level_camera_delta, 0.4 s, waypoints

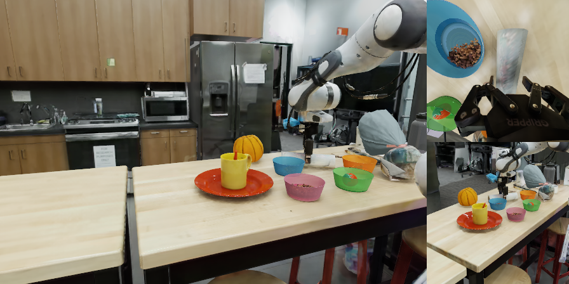R 386 313 1028, 0 100 0, 27 0 96, 79. Camera 337, 0 22 98, 100 1 0

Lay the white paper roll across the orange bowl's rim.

R499498498500502500499
